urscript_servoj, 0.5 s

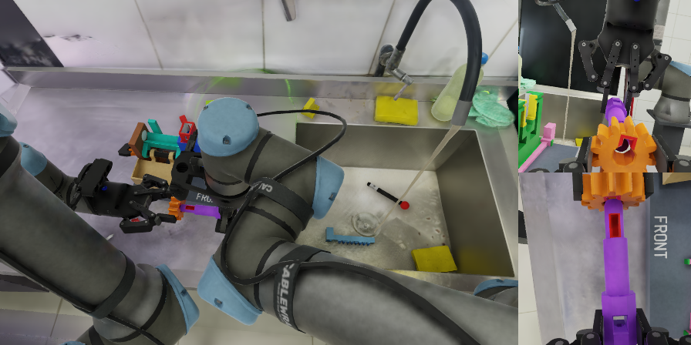R joints -23 -97 -115 -53 92 -19, 314 117 392, 2 13 -99, 100 -8 1, 29. L joints -40 -112 -126 -121 54 169, 321 234 386, -7 -100 2, -98 7 18, 53. Camera 73 10 1020, 47 8 -88, 9 -100 -4
servoj([-0.4054, -1.6849, -1.9993, -0.9319, 1.6118, -0.3302]) # right
rq_move(170) # right
servoj([-0.6976, -1.9574, -2.2041, -2.1093, 0.9339, 2.9496]) # left
rq_move(102) # left

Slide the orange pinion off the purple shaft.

rq_move(255) # right
servoj([-0.6835, -1.9682, -2.1877, -2.1154, 0.9457, 2.9505]) # left
rq_move(219) # left
